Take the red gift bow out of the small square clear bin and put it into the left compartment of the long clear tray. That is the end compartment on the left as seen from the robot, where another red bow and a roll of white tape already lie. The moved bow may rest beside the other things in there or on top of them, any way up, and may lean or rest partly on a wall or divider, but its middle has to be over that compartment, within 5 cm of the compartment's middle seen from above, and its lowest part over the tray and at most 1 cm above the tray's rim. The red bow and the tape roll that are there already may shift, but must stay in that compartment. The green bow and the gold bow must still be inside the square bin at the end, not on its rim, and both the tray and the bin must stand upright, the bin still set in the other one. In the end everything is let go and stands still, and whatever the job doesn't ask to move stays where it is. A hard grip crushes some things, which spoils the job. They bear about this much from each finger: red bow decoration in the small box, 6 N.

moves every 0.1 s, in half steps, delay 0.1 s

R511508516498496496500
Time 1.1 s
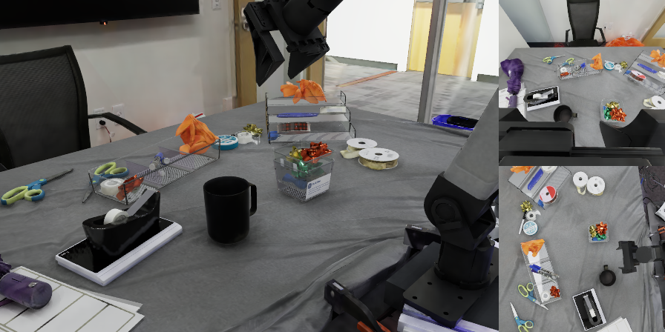C523 R505541437447564556573501568075

R524514531497494490500
R542528554493482477500
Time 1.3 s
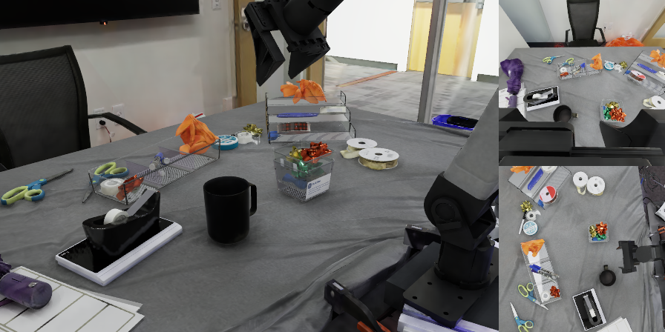C523 R506541437447564556573501568075

R549546565486470462500
R553566565479458449500
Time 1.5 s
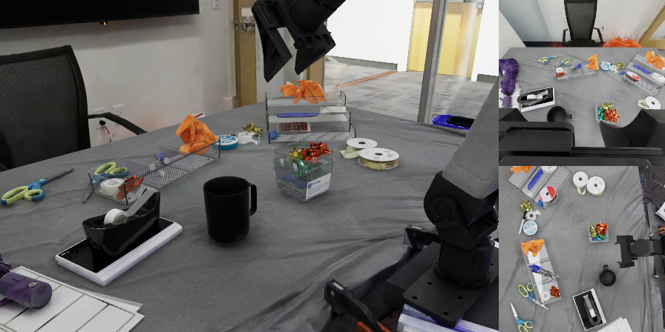C523 R510541444449565556573498568075

R559580558475450441500
R562588547472446438495
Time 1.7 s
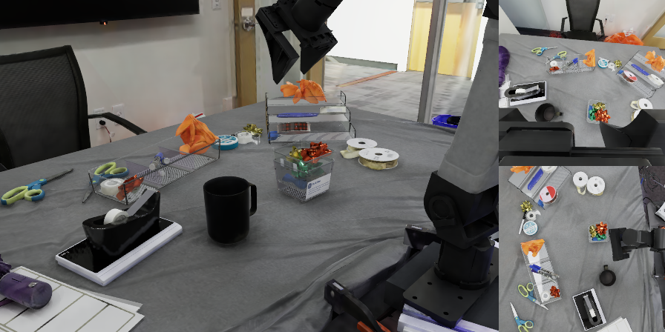C523 R513543450452570553570493572075

R567590541470444437495
R567594538469446439500
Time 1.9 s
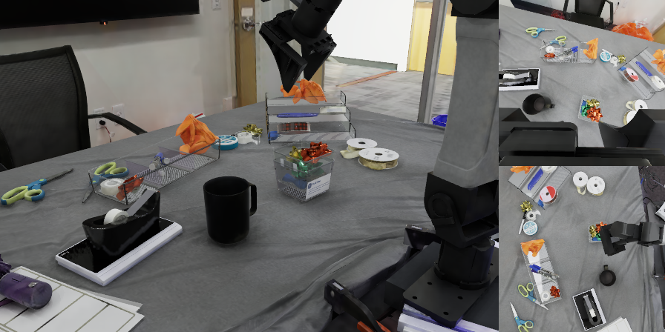C523 R518550458460581542558487581069

R566596535469446439500
R563594530472450441500
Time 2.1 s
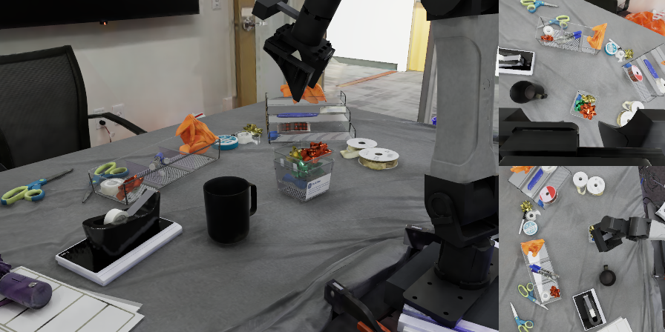C523 R522556463467589532546485588070

R562590527475454443500
R557580521477460450500
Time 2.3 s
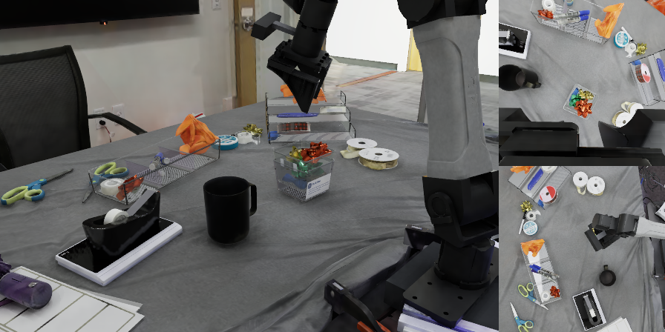C523 R526563467476594524534485593070

R551570519480466457500
R545558514486476469500
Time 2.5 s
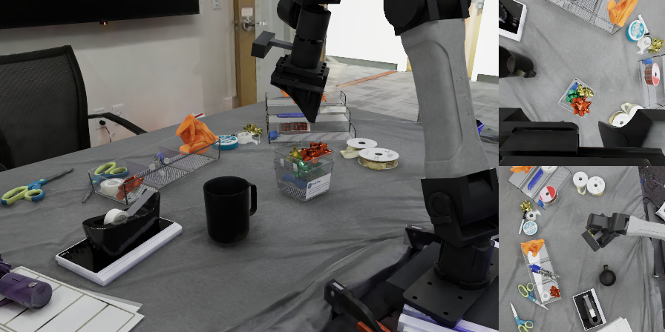C523 R529569469484597518523486596070

R537548511490484477500
R528534503491490486500
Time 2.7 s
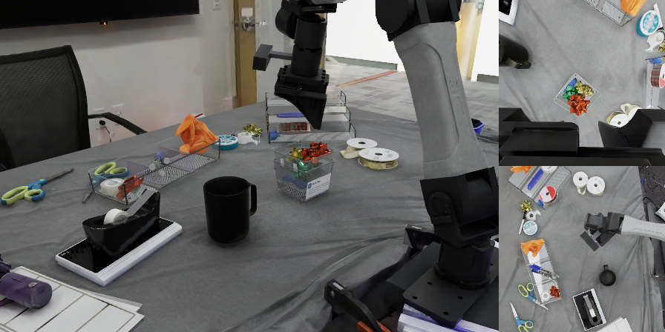C523 R531572470489598515517487598070

R520528497491494488500
R514528495492496491500
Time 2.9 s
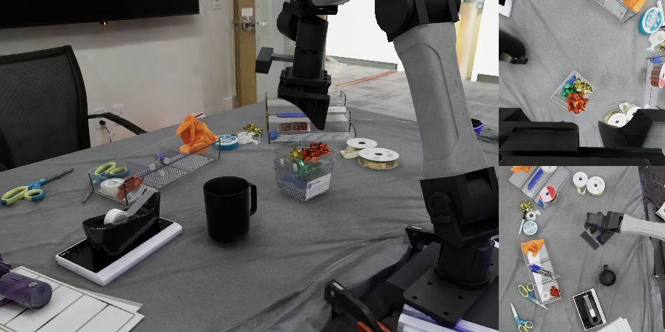C523 R533572471491598515515487598070

R510526493490498493500
R510526493490498493500
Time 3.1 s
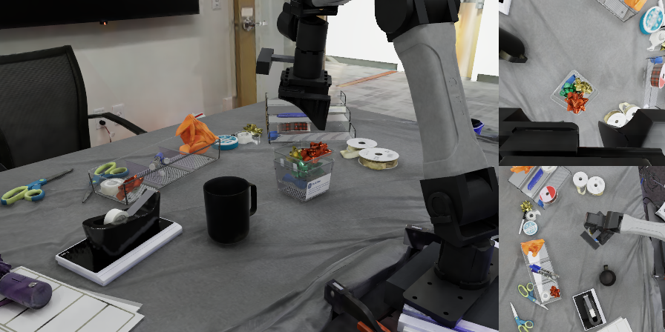C523 R533573471491598515514486598070

R510526493490498493500
R509522492492498494500
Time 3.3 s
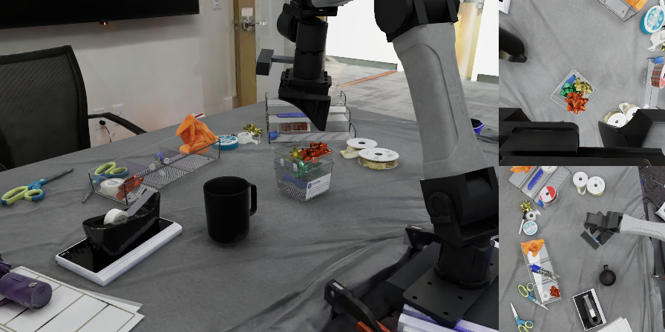C523 R533574471492599514514487598070

R509514492494500495500
R506506492
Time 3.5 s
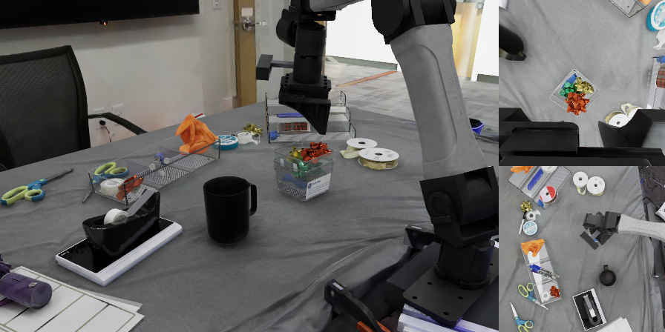C523 R534575471493599512513489598070

R505504494
R504504495
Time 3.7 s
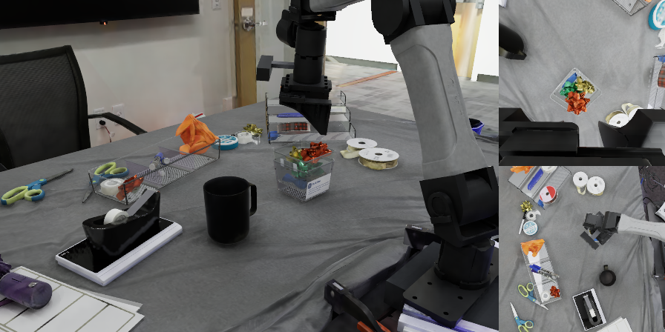C523 R534575471494599512513489599070

R502504497
R501504498
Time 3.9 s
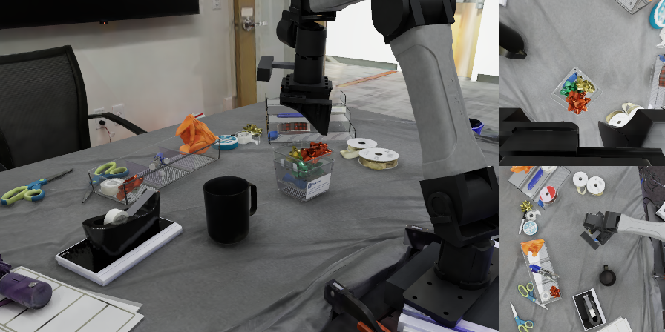C523 R534575471494599511513489599070

hold
hold
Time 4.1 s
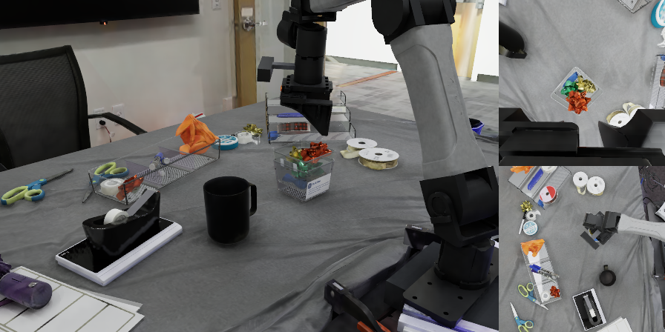C523 R535576470494599511513490599070

hold
R480512500498496499500
R463524502496490499500
R448540503494488498500
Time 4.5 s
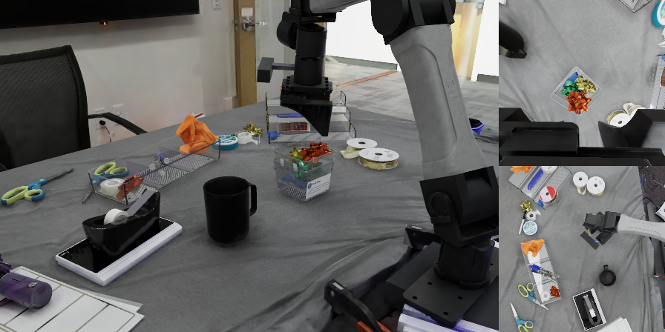C523 R534577470495599510513491599070

R438546506494486498500
R450544507494488498500
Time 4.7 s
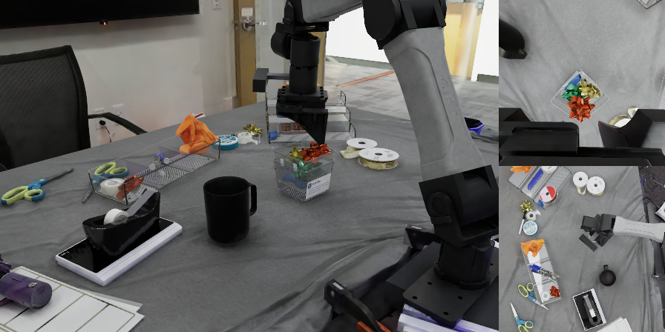C523 R532582469497600505510495599070

R466538512496494499500
R486528515497498500500
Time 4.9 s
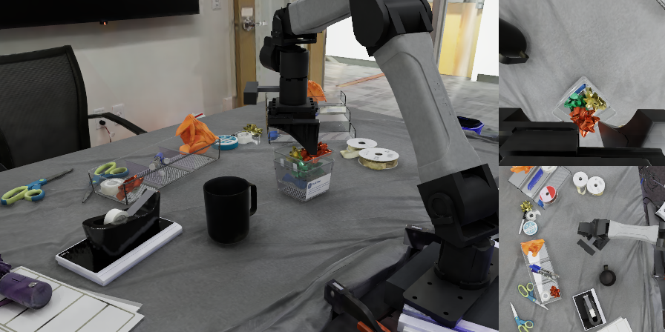C523 R529586468498600502507498600070

R498522516498502499500
R506510515500504500495
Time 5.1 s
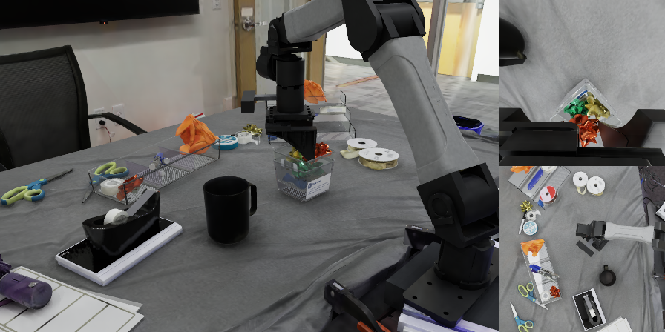C523 R528591468500600499506501600070

R514504515502506501495
R515498514502506501495
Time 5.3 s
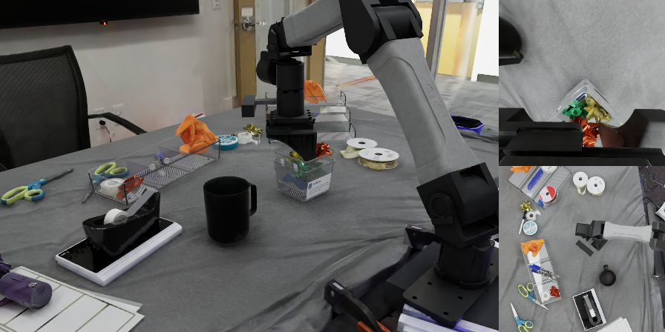C523 R529592468501600497506503600064

R513494512503506502500
R506494509
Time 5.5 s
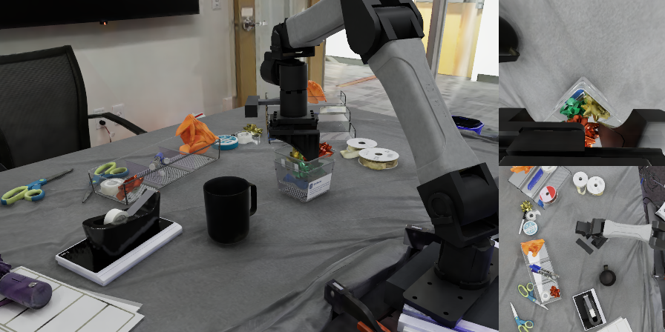C523 R530593469501600497508503600061

R500494507
R496494505
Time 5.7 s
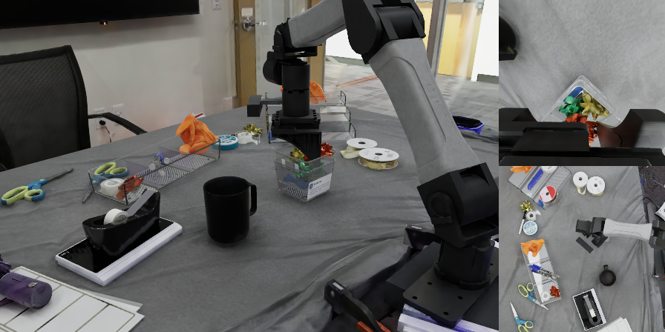C523 R531593469501600497509503600060

R496494505
R496494505
R496494505
R496494505
R496494505
R496494505
R496494505
R496496505
R496496505
R496496505
R500494503502500501495
R503494502502500501495
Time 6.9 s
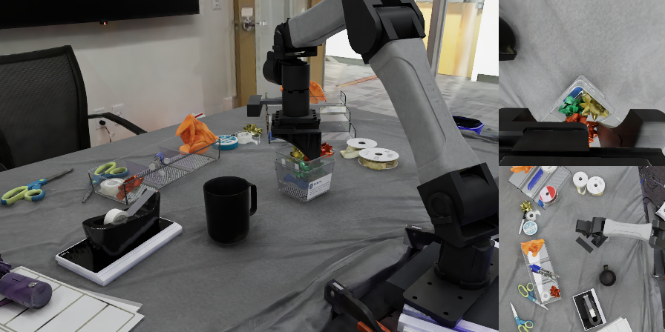C523 R531593470501600497509503600059

R504494501502500501495
R504494501502500501495
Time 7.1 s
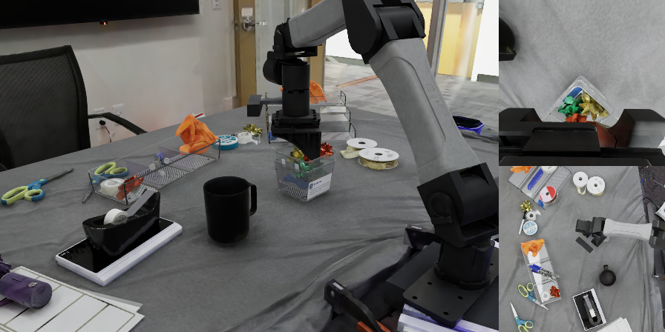C523 R531593470500600498509502600052

R504494498500498500495
R502494497500498500496
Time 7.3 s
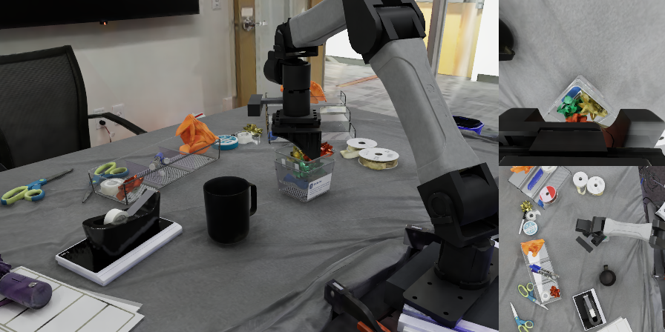C523 R531593470500600498510502600047

R504494495
R504494495
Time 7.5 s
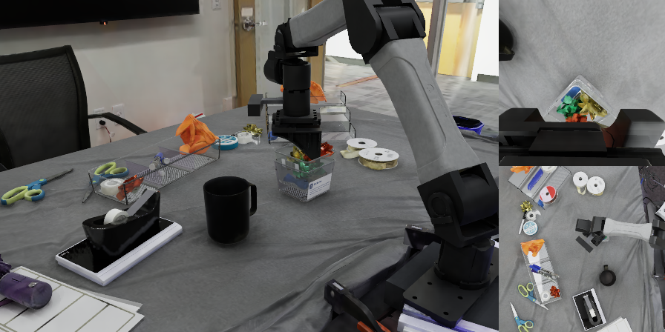C523 R531593470500600498510502600044

R504494495
R502494497
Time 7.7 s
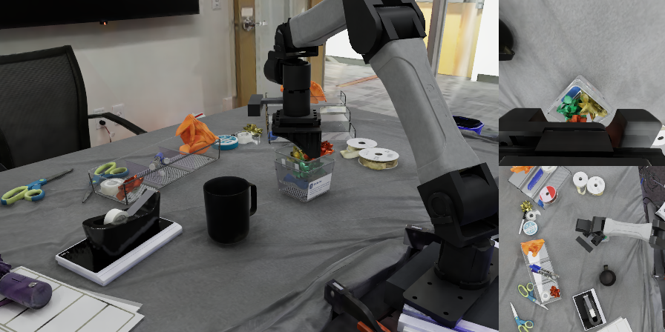C523 R531593470500600498510502600043

R502496497
R502496497
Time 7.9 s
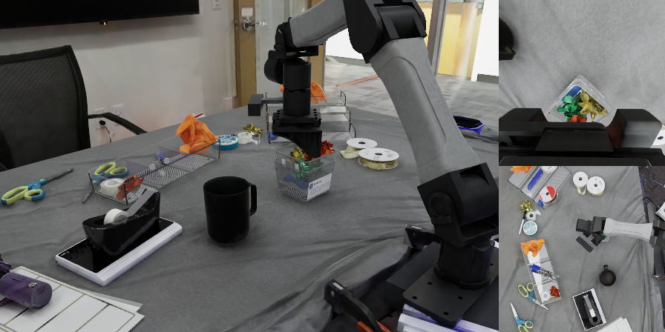C523 R531592470500600498509502600043

R501484498503500500500
R499470504506500502500
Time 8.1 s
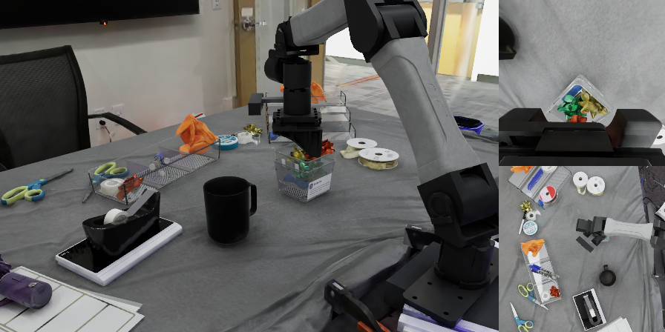C523 R531592470500600498509502600043

R498440506515500506500
R496414509523500510500
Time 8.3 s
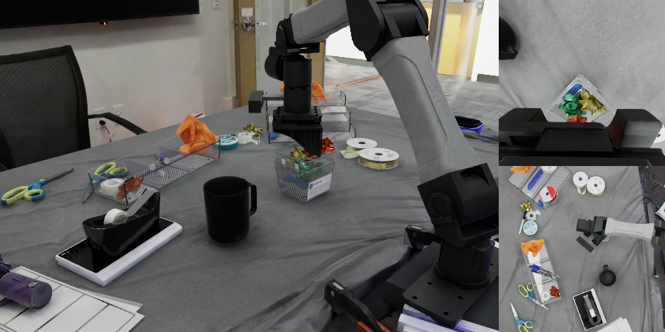C523 R531590470499600500509500600043

R496402509526500509500
R496404509526500509500
